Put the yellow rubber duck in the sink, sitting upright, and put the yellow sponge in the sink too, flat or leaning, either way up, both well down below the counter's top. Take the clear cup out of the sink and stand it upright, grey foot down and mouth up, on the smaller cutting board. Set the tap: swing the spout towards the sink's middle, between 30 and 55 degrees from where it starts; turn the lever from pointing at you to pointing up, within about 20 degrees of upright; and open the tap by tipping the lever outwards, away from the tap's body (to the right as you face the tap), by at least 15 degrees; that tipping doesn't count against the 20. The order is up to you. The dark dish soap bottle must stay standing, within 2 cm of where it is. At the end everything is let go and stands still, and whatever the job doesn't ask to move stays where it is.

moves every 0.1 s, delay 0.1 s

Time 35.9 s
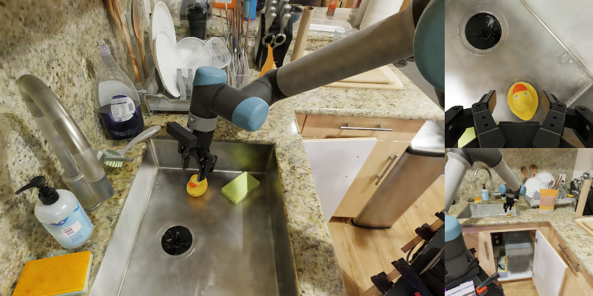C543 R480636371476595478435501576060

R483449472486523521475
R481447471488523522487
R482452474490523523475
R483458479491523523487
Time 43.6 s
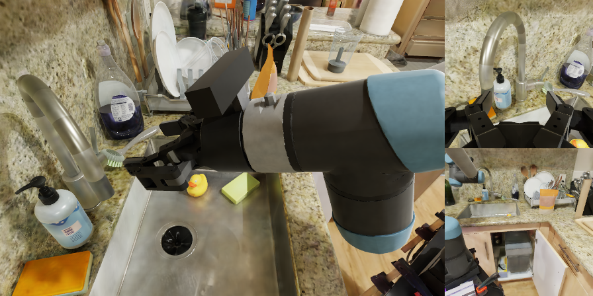C543 R472556310417543536540500592081

R484496479
R493499491
R497499496
hold
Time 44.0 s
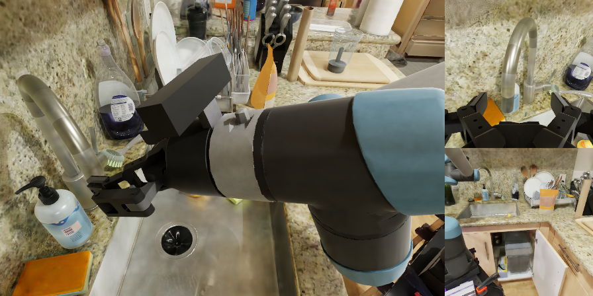C543 R468555304418543538542500591084

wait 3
R492504503
R484508507
R475513512
R472515514
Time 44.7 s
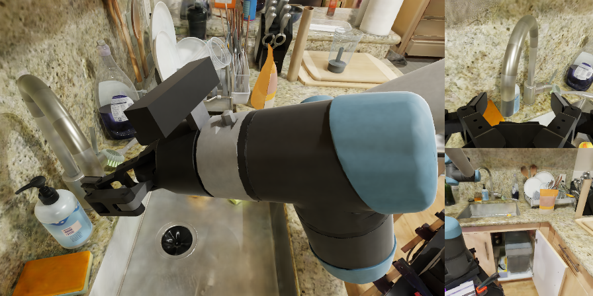C543 R463557306418543538542500591084

R476514516
R483511517
R497505519500498500500
R506502520500496500500
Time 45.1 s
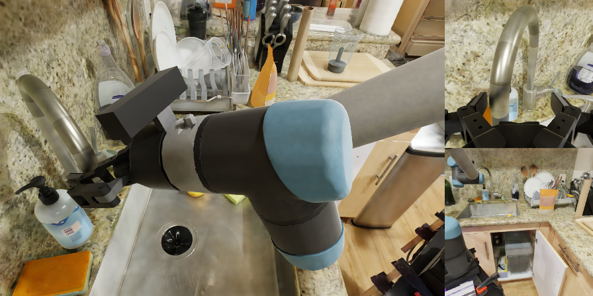C543 R457562312418543537541500591084

R515499527500491500500
R518498534500488501500
R518497540500485501500
R515497540500485501500
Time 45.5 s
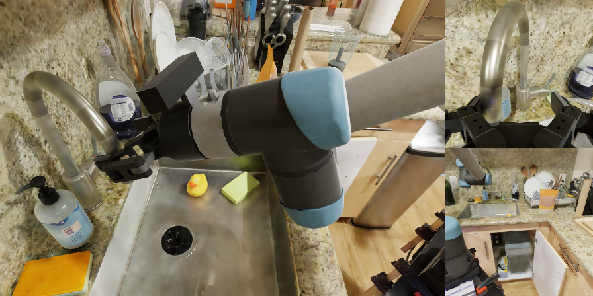C543 R462562323414544525528500596084

R511497538501487500500
R508497535501489500500
R505497529501491500500
R503497525500492501500
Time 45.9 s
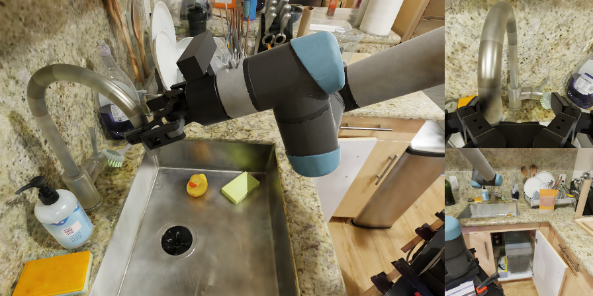C543 R465562336411544511513500599084

R501497520500493501500
R500498519500494500500
R500499512500496500500
R500499506
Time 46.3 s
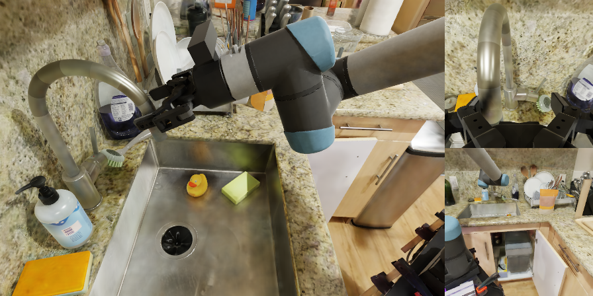C543 R466562342410543504505500600084

hold
hold
hold
R508496497
R516492493
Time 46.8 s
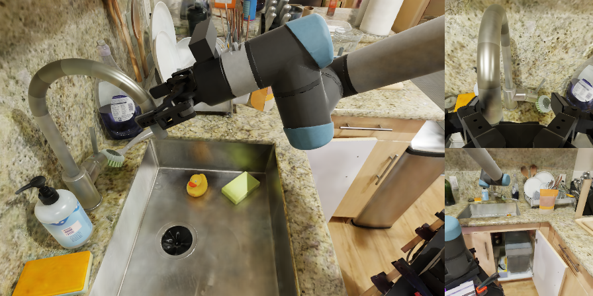C543 R466561342410543504504500600084

R533484491500501500500
R544478491
R550475493
R547475494
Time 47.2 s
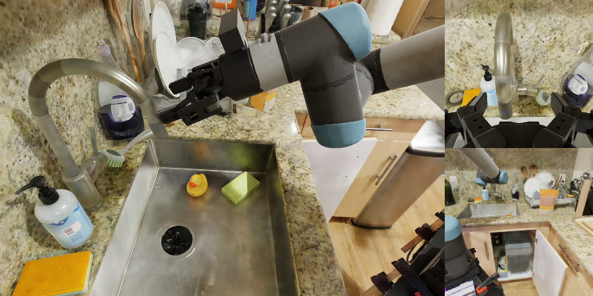C543 R480555339410543505506500600084

R535482496
R525487496
R511494498
R505496498
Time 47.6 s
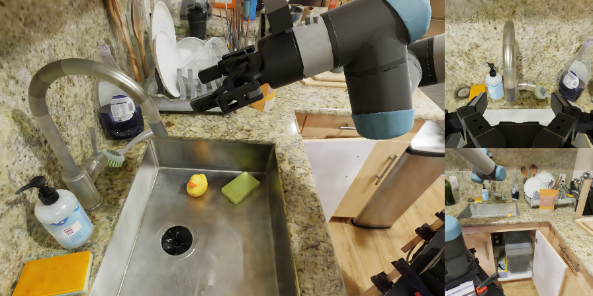C543 R490550338410543505506500600084

R501499499
hold
hold
R501499498
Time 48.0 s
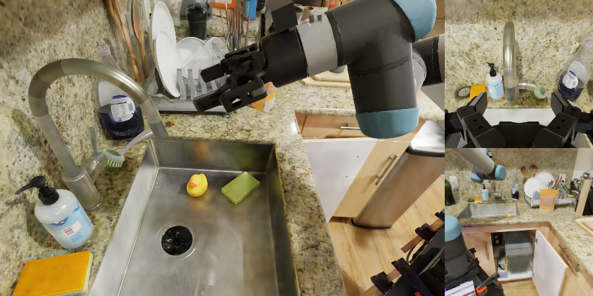C543 R490550339410543505506500600084

hold
hold
hold
hold
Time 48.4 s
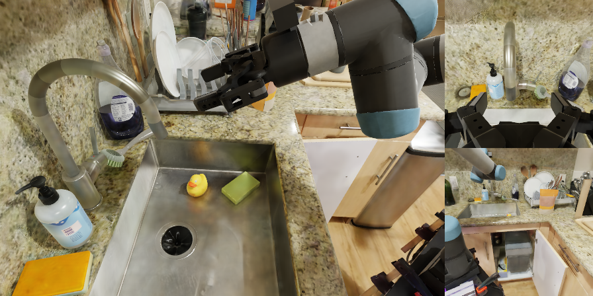C543 R490550338410543505505500600084

hold
hold
hold
hold
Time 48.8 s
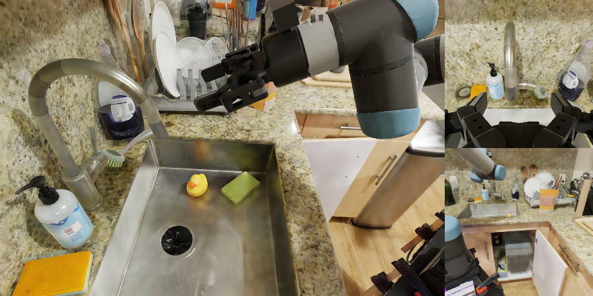C543 R490550338410543505505500600084

done
